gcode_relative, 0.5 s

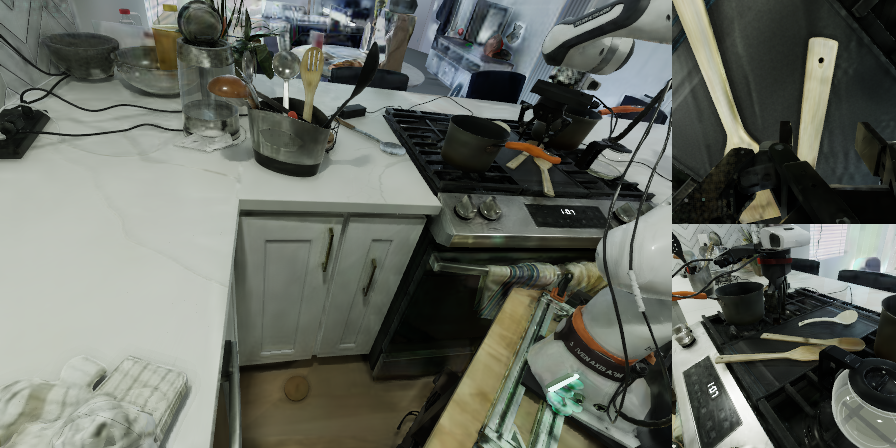R 328 -520 103, 1 1 -100, 100 4 1, 48. Camera 221 625 449, 43 -65 -63, -75 -64 15

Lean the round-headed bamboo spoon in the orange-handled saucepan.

G91 G1 X-1.3 Y-8.3 Z-19.9 A-0.1 B0.4 C-1.1 S48.1
